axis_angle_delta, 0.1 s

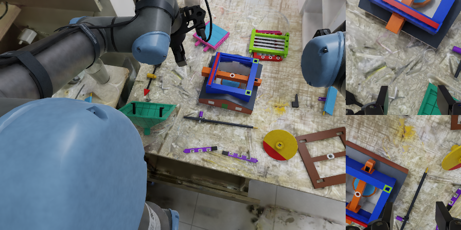R 492 -200 339, 7 18 -98, -93 -35 -13, 44. L 548 167 269, 15 -9 -99, -91 -40 -10, 51. Camera 91 7 885, 36 21 -91, 23 -96 -13

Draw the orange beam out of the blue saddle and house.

right position: 0.3 1.1 -1.0; rotation: 0.33 0.46 -0.82 1.7; gripper: 4.4
left position: 0.6 -0.4 -0.8; rotation: 0.32 0.16 -0.93 1.7; gripper: 5.1
